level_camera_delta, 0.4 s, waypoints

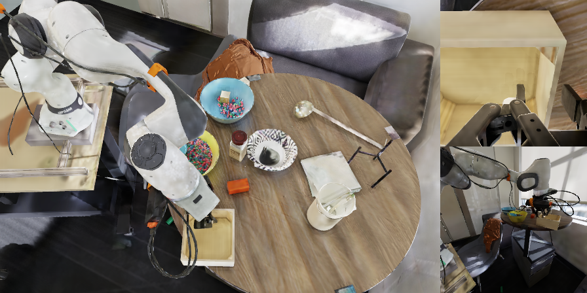R -19 800 272, 33 95 -1, 3 0 100, 44. Camera 840, 0 86 51, 100 0 0

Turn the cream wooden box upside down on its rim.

R499502500500500500461
